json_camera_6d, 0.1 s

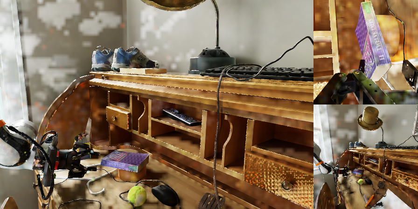R -241 229 851, 93 15 34, -21 97 12, 57. Camera 453, 1 -98 -18
{"arm": {"position": [-0.241, 0.229, 0.851], "rotation": [0.310, 0.179, -0.934, -0.205, 0.972, 0.119], "gripper": 0.057}}

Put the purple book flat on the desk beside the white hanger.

{"arm": {"position": [-0.226, 0.237, 0.865], "rotation": [0.319, 0.174, -0.931, -0.193, 0.974, 0.116], "gripper": 0.058}}
